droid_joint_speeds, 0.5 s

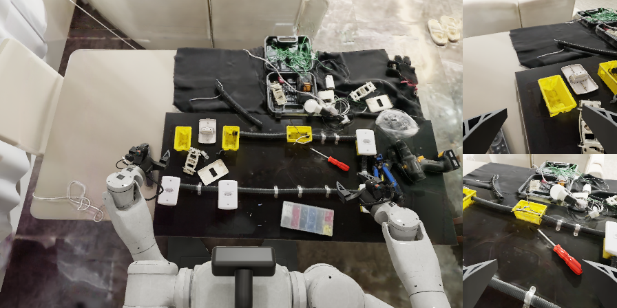R joints 11 29 -35 -112 60 13 23, 356 -410 180, 75 32 -58, 38 -93 -2, 89. L joints 92 -82 -117 -117 27 53 -63, 462 311 183, 77 -22 -60, -26 -96 1, 90. Camera 57 28 1248, 35 0 -94, 2 -100 1

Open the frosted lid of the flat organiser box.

[-0.10, -0.29, 0.17, 0.14, -0.16, 0.28, 0.40, 0.50, 0.00, 0.00, 0.00, 0.00, 0.00, 0.00, 0.00, 0.00]
